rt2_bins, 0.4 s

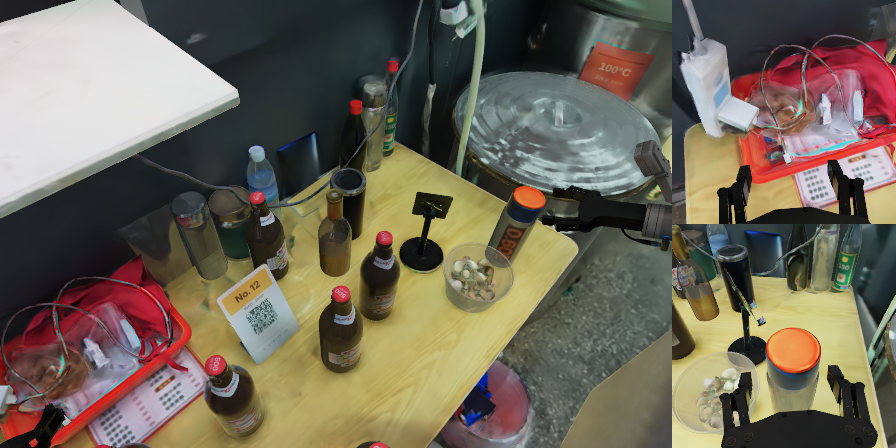R 252 -499 205, 92 20 -34, 21 -98 0, 72. L 565 341 209, 78 -21 -59, -25 -97 1, 72. Camera 168 163 798, 45 -46 -77, -72 -70 0

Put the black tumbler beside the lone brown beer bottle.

0 196 151 167 129 123 182 0 128 128 128 128 128 128 0
